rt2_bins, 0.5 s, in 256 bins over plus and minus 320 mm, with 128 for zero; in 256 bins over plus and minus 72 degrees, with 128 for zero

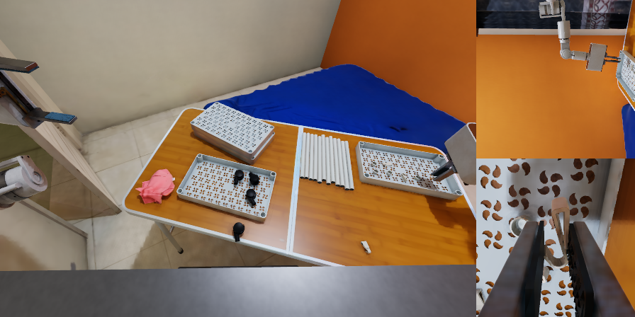R 458 -693 77, 11 -5 -99, -98 18 -12, 12. L 376 326 462, -22 -98 -1, 0 1 -100, 94. Base. Camera 61 0 668, 63 -1 -77, -1 -100 0

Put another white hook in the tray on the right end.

0 132 111 124 126 126 127 254 128 128 128 128 128 128 0 128 128 128
